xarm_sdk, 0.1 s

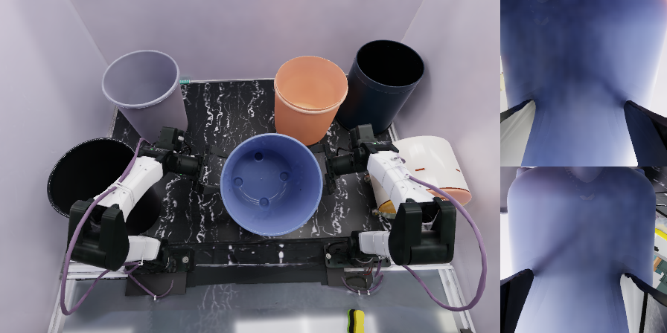R 213 -137 181, 9 84 -53, -87 -19 -45, 88. L 211 88 192, 0 -88 -47, 89 -22 40, 88. Camera -160 20 937, 47 0 -88, -2 -100 -1
right.set_servo_cartesian([212.8, -137.4, 181.3, -139.7, 45.9, -46.4])
right.set_gripper_position(850)
left.set_servo_cartesian([210.8, 88.0, 191.6, 139.3, 51.7, 42.2])
left.set_gripper_position(848)

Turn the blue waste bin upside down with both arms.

right.set_servo_cartesian([205.4, -124.1, 225.5, -118.5, 40.1, -25.8])
right.set_gripper_position(843)
left.set_servo_cartesian([209.8, 71.5, 228.7, 118.4, 40.6, 21.3])
left.set_gripper_position(837)
